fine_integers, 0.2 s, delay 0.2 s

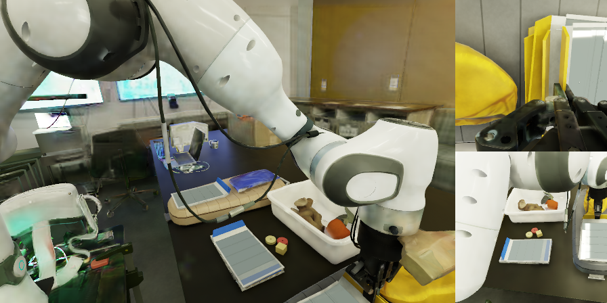R 667 -234 125, -1 2 -100, -100 3 1, 4. Camera 299 -452 546, 34 89 -29, 92 -38 -7
66726,-23359,12472,-21888,22494,355,351

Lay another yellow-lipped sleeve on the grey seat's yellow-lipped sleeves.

67332,-23538,11434,-21806,22696,-42,4
